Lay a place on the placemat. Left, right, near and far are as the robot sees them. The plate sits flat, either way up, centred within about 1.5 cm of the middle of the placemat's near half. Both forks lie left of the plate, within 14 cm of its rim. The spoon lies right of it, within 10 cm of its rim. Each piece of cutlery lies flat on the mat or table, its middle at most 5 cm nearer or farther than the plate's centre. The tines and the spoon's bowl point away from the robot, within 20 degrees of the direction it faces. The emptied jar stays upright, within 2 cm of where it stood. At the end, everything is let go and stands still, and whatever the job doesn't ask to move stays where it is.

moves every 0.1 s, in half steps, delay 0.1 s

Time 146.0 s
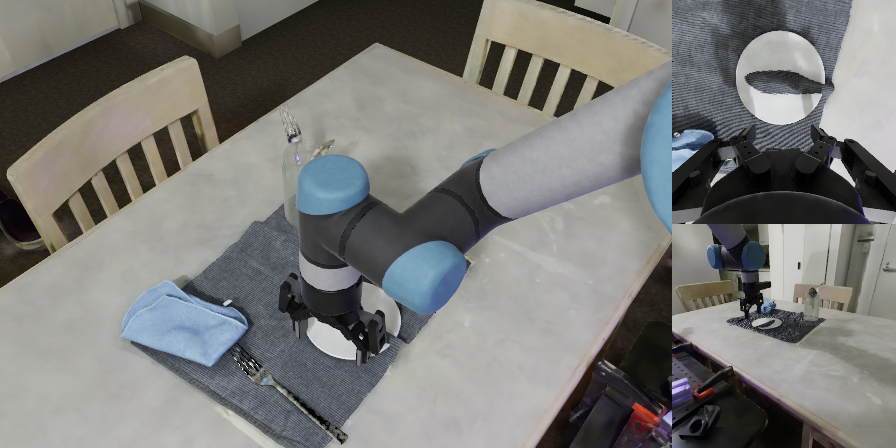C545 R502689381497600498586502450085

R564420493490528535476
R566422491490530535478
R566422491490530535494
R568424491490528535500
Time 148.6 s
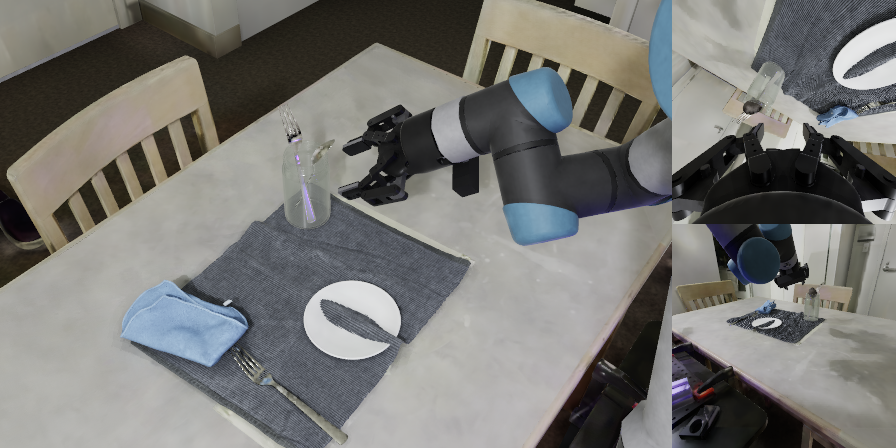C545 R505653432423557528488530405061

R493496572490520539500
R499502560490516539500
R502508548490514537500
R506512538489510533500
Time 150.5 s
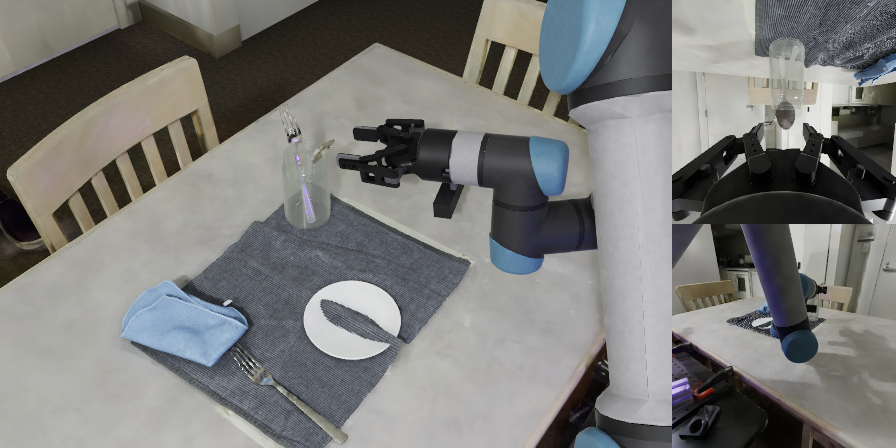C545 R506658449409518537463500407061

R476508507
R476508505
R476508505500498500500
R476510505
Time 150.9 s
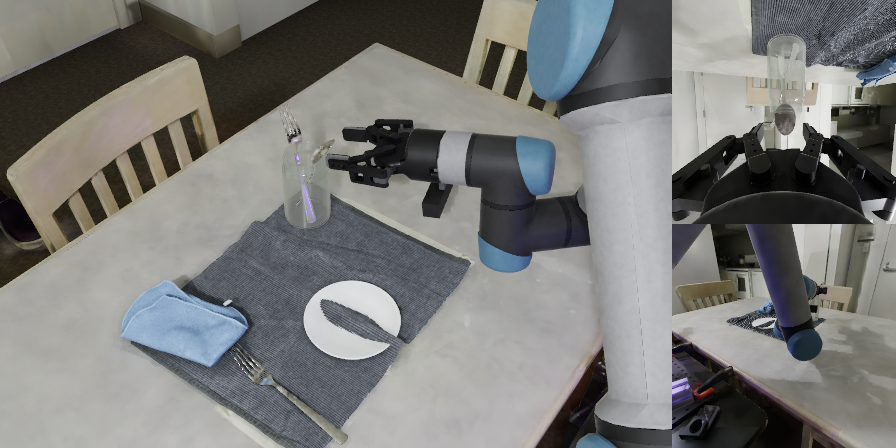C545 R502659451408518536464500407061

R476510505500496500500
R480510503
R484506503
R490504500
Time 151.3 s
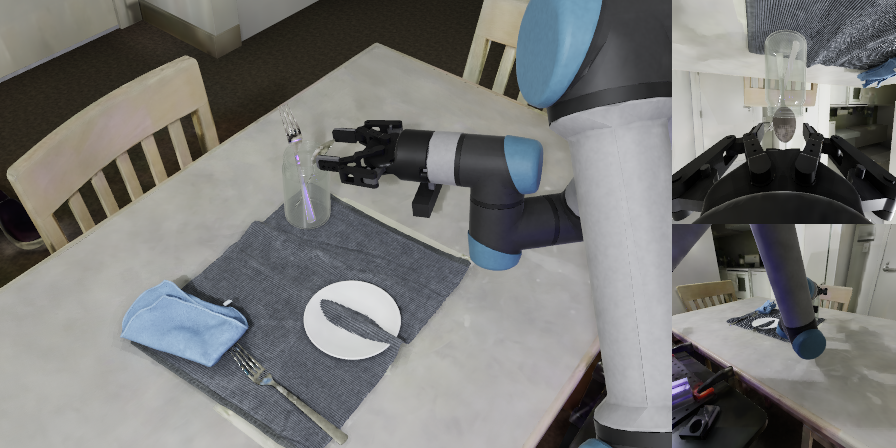C545 R498661452408518534465500406061

R492504500
R496504498
R496502498
R498502498500500500460
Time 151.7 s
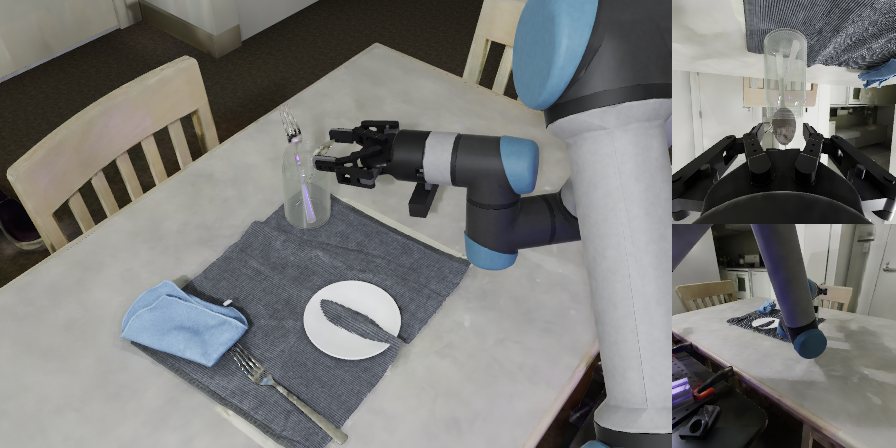C545 R497661452408518534465500406061

R498502498500500500460
R500500500500500500460
R500500500500500500460
R500500500500500500464
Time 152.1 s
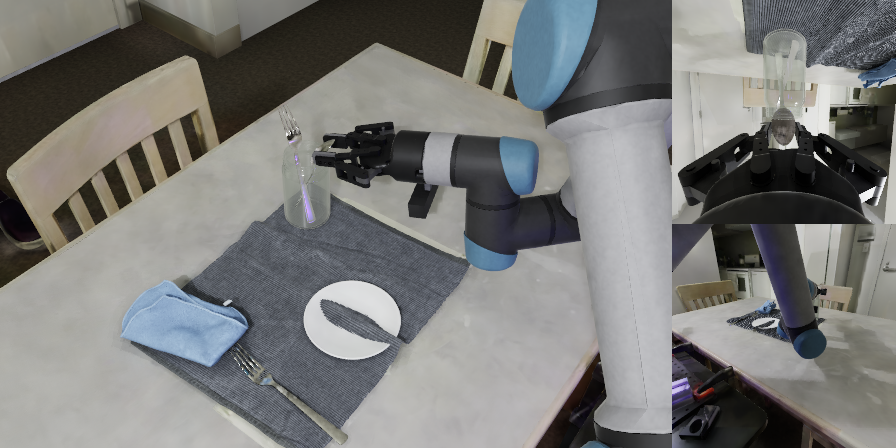C545 R497661452408518534465500406036

R500500500500500500464
R504488498500500500464
R508476496
R514454491
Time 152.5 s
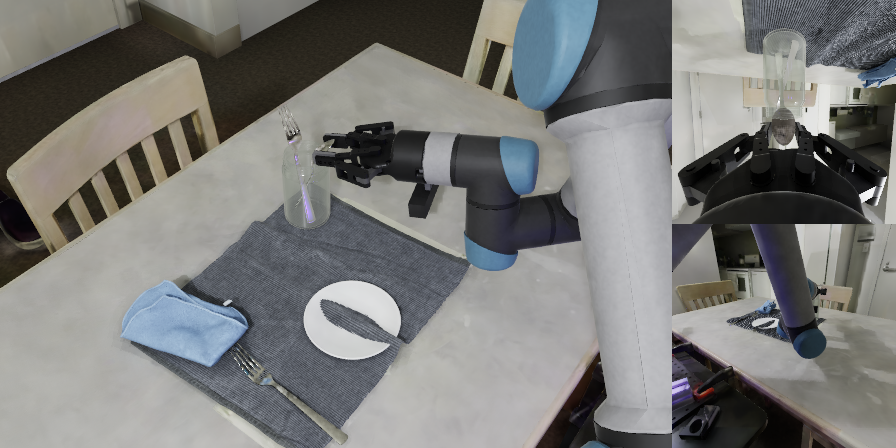C545 R497660451408518534465500406036

R520440489
R527416483
R533400480502502500490
R537386478
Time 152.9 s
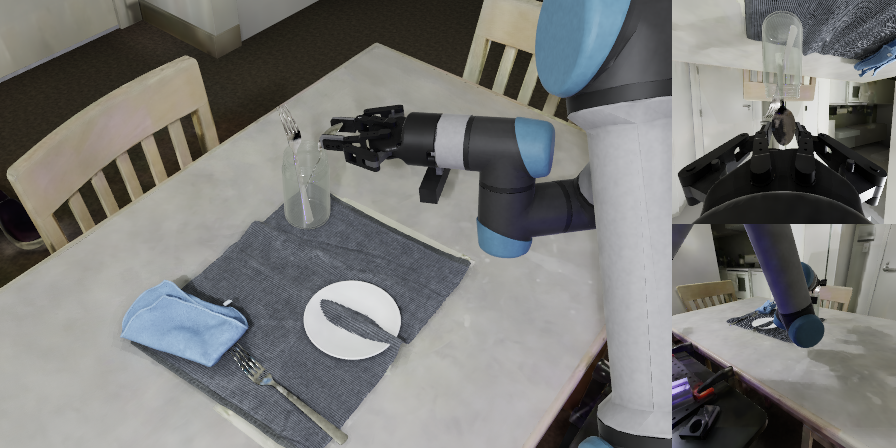C545 R501649449408518534465499406036

R537384478
R535390478500502502490
R533398478
R523428481491504486490
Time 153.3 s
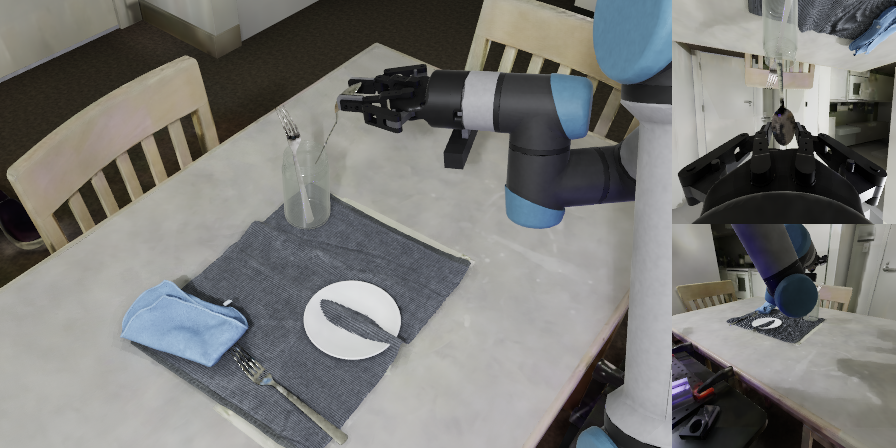C545 R507630445408518535464499407036

R515450483485506471490
R509468484478506461490
R509466484478506463490
R509468482478506463490
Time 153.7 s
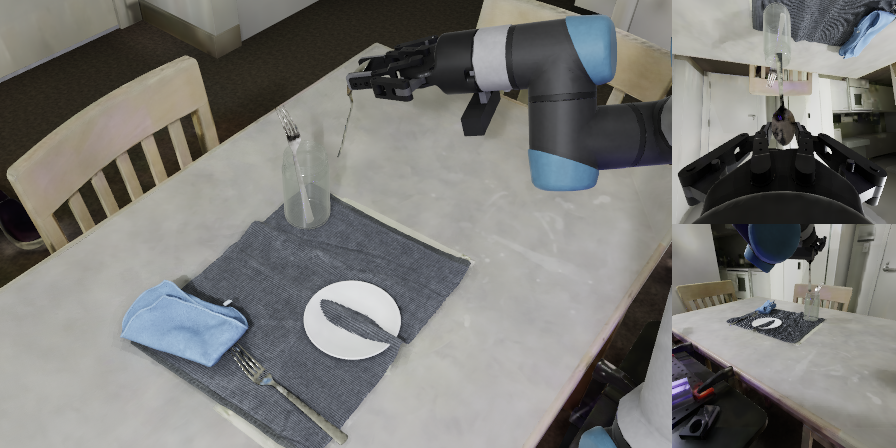C545 R510622443414537535460496408036

R507466484478506463490
R507466484478506463490
R507464484478506463490
R505474488487504477490
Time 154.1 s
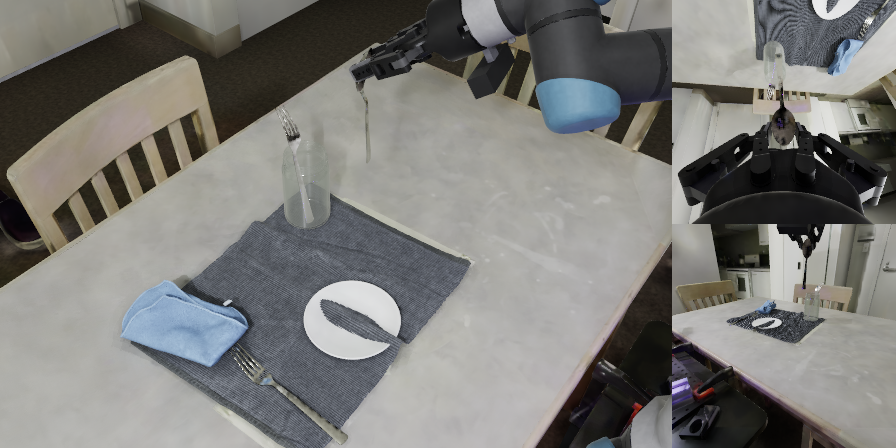C545 R511617440427561531455492411036

R502484496496500490490
R500494500
R500494500
R502496500
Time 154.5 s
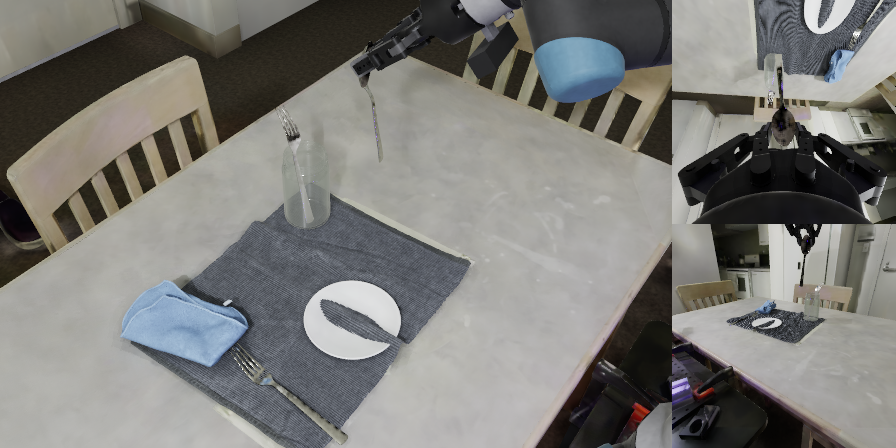C545 R512615439432568528454491412036

R502496500
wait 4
R498514504496502496490
R494554510483506487490
R491614516465512472490
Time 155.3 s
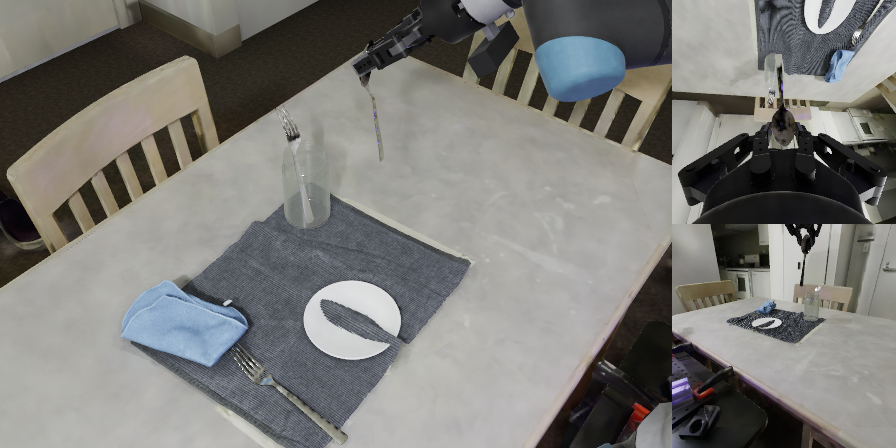C545 R512616439433569528453491412036

R489670513448516456490
R492708500437518441490
R501726478437514429490
R514726457440510419490
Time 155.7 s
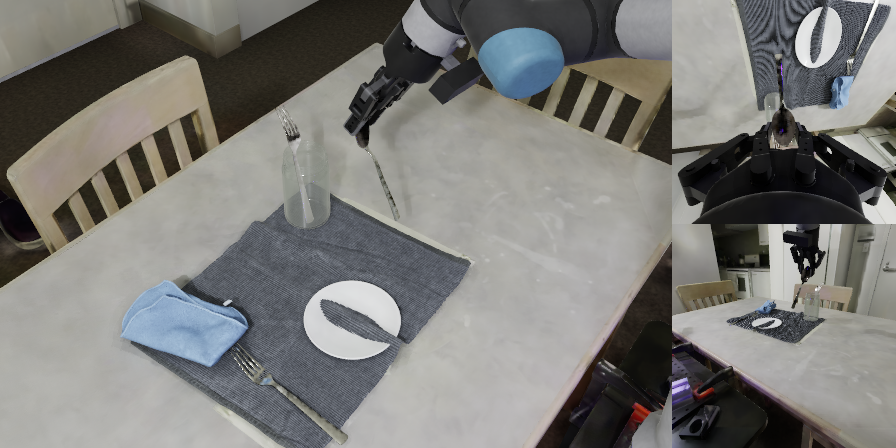C545 R511646440459591507441479422036

R525708443448504414490
R533676438456498416490
R535640442467494425490
R530602455477492441490
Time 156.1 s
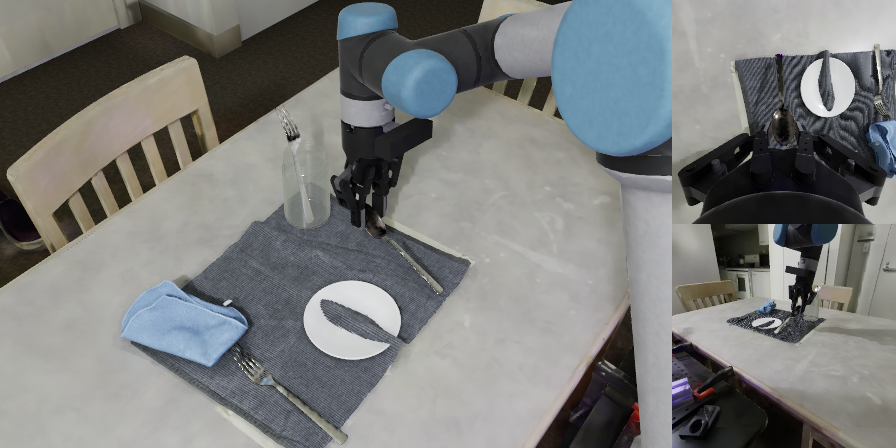C545 R516681430510597477430490429036

R519564471486492463490
R507530488493496482490
R502510496
R498504498
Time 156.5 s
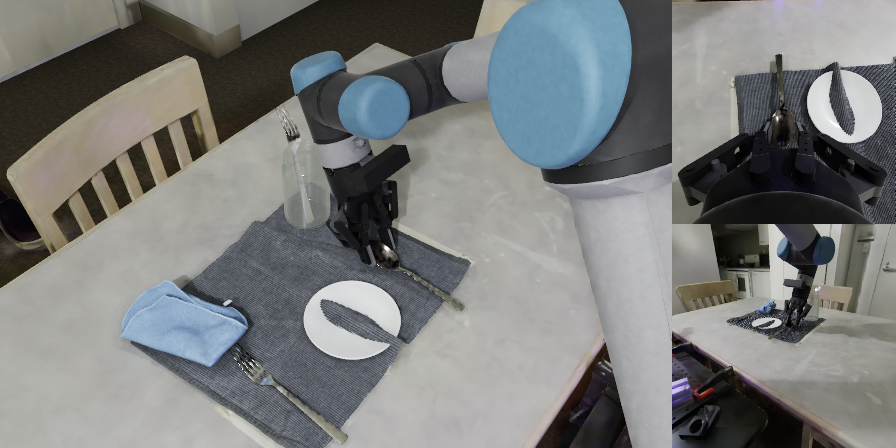C545 R519692426531590470432499427036

R498504498
R498504500
R500504500
R500504500
hold
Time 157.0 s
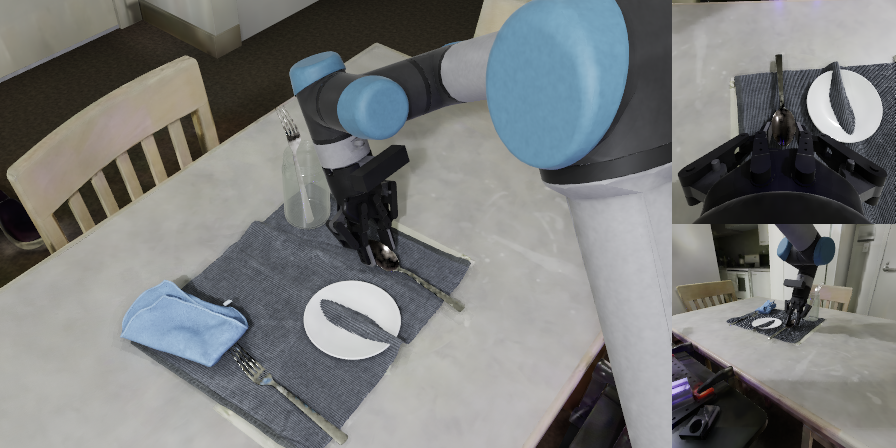C545 R519692426532590470431499427036

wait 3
R500506500
R500512500
R500514500
R500512498
R500508498
R500506498
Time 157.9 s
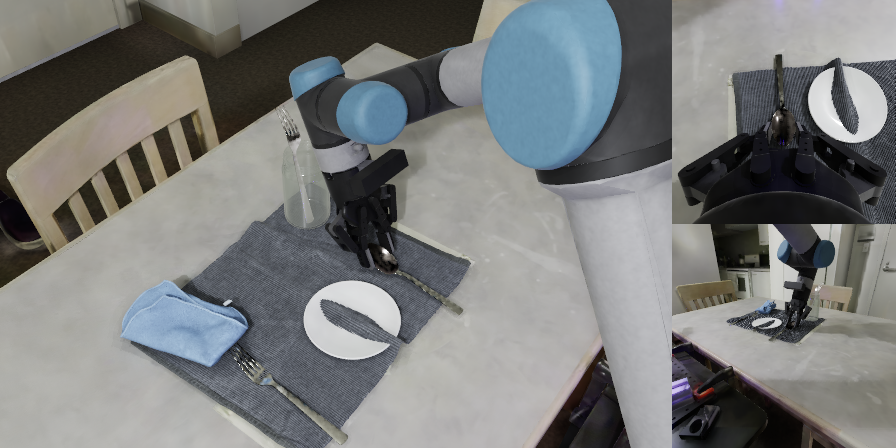C545 R519694426532590470432500427036

R502504498
hold
R502502498500500500515
R500500500500500500515
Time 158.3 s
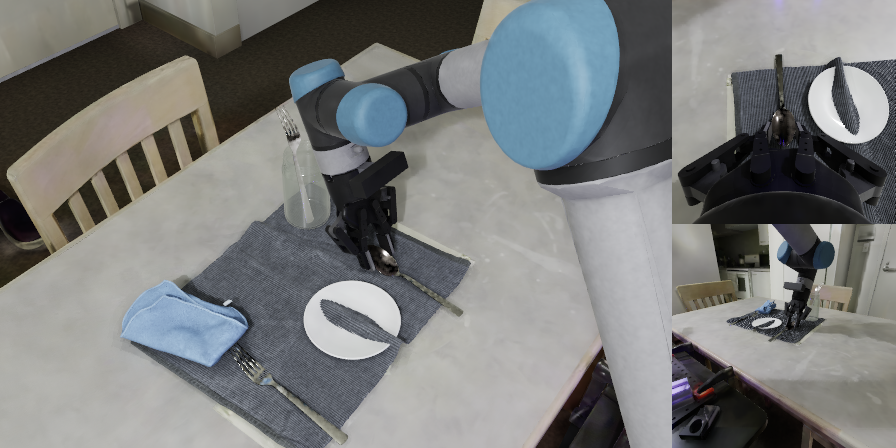C545 R519695426532590470432500427036

R500500500500500500515
R500500500500500500510
R500480500
R500460500
